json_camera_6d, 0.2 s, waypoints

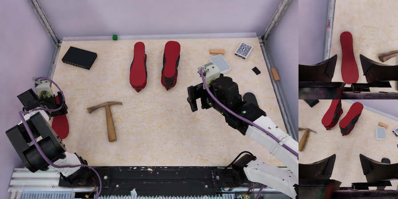R 192 -20 874, -35 -42 84, 90 -38 19, 87. L -426 38 1032, -7 -27 96, 99 -14 3, 82. Camera 956, -3 -49 -87
{"right": {"position": [0.192, -0.020, 0.874], "rotation": [-0.244, -0.824, -0.510, 0.905, -0.383, 0.186], "gripper": 0.087}, "left": {"position": [-0.426, 0.038, 1.032], "rotation": [-0.126, -0.951, -0.281, 0.990, -0.141, 0.031], "gripper": 0.082}}

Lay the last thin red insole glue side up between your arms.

{"right": {"position": [0.192, -0.020, 0.874], "rotation": [-0.244, -0.825, -0.510, 0.905, -0.383, 0.186], "gripper": 0.088}, "left": {"position": [-0.426, 0.043, 1.039], "rotation": [-0.145, -0.950, -0.277, 0.985, -0.165, 0.052], "gripper": 0.082}}
